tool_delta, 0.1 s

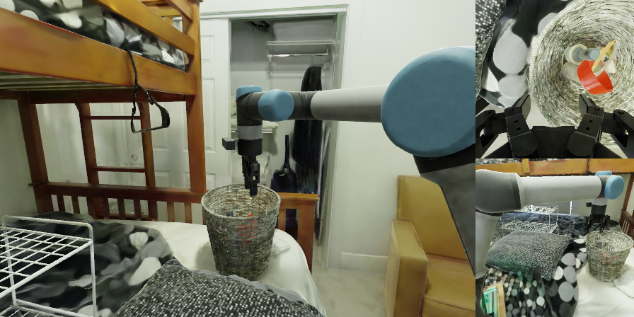R 38 248 744, 2 100 0, -19 1 98, 61. Camera 592, 0 20 98, 100 1 0

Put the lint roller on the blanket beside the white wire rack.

R545559512500499453495
